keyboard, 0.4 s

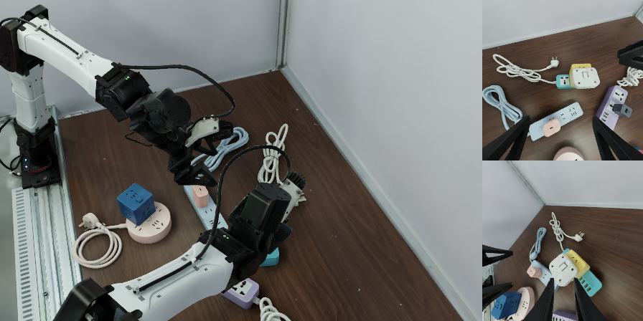R 51 720 551, 19 52 83, 76 46 -46, 27. L -59 721 660, 68 73 1, 3 -2 -100, 87. Camera 896, 0 73 69, 100 0 0

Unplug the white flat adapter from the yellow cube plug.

R> d14 r3 w6 i2 q7 j3 x12 L> d24 f8 s39 q2 j1
